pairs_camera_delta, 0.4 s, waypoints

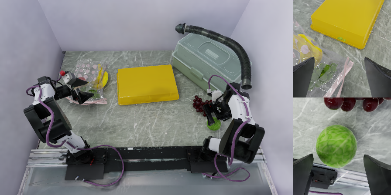R 373 124 949, -8 39 92, 95 -26 19, 87. L -303 -48 920, 82 -36 44, 54 72 -43, 87. Camera 942, 1 -51 -86

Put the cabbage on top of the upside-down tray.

R: position x=-3 y=+16 z=+26 rotation rx=+0.3 ry=-0.3 rz=-0.5 grip=+1 | L: position x=+0 y=+0 z=+0 rotation rx=-0.1 ry=-0.1 rz=+0.0 grip=+1
